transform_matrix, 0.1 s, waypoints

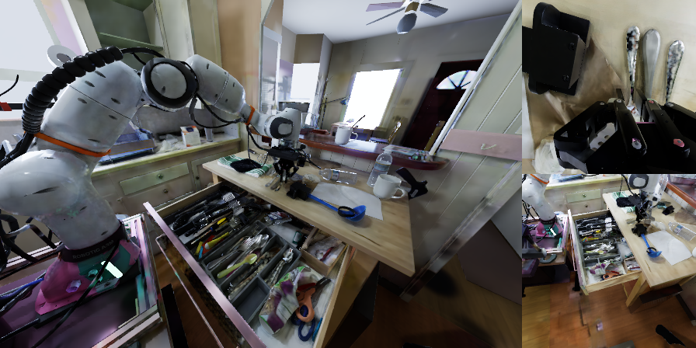R 705 -106 22, -7 -3 -100, -34 94 -1, 23. Camera 162 -539 405, 59 67 -46, 76 -65 3
matrix: -0.939 -0.336 -0.069 0.705 -0.334 0.942 -0.032 -0.106 0.076 -0.007 -0.997 0.022; gripper: 0.023

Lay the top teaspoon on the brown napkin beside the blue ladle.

matrix: -0.939 -0.334 -0.081 0.698 -0.332 0.943 -0.027 -0.106 0.085 0.001 -0.996 0.060; gripper: 0.037
